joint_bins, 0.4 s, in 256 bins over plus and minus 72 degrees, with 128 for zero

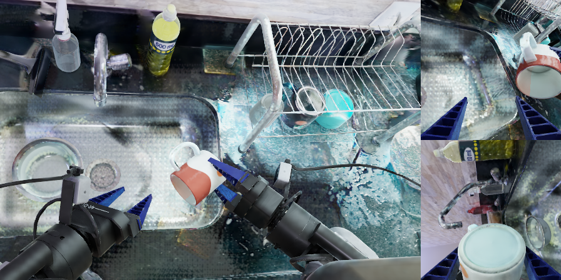R joints 2 -42 35 -126 -31 8 -2, 346 -7 270, 71 68 -16, -15 -7 -99, 73. L joints 22 67 -14 -138 58 12 65, 304 140 251, 65 -65 -41, -35 -73 59, 66. Camera 147 191 1031, 31 -24 -92, -7 -97 23

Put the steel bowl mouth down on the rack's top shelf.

161 123 100 113 155 130 107 153 101 89 126 136 77 203 103 124
